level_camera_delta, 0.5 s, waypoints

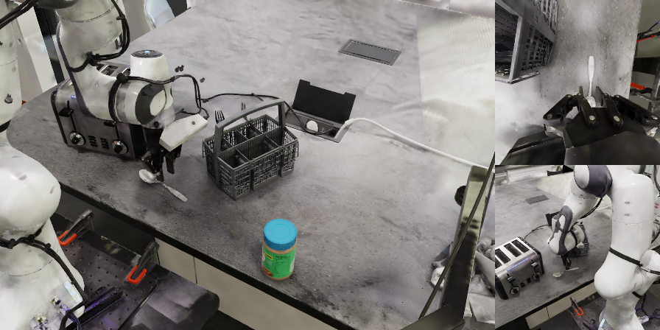R -218 821 906, 2 100 -6, -61 -4 -79, 36. Camera 870, 0 66 75, 100 0 0

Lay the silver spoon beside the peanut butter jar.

R491533493506500502501
